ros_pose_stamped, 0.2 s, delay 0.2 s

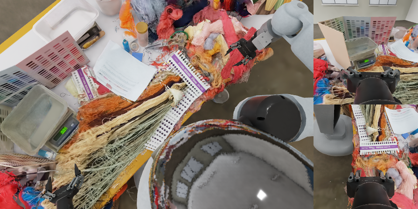R 179 -489 169, 20 25 -95, 98 -7 18, 56. L 298 322 213, 79 -22 -58, -26 -97 1, 101. Camera 111 18 1020, 16 -15 -98, -68 -73 0
right_pose: {position: {x: 0.1788, y: -0.4889, z: 0.1686}, orientation: {x: -0.715, y: -0.680, z: -0.160, w: 0.024}}
right_gripper: {position: 0.0564}
left_pose: {position: {x: 0.2982, y: 0.3223, z: 0.2134}, orientation: {x: 0.880, y: -0.112, z: 0.456, w: 0.066}}
left_gripper: {position: 0.1010}

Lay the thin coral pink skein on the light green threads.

right_pose: {position: {x: 0.1563, y: -0.5181, z: 0.1398}, orientation: {x: -0.647, y: -0.758, z: -0.087, w: 0.017}}
right_gripper: {position: 0.0557}
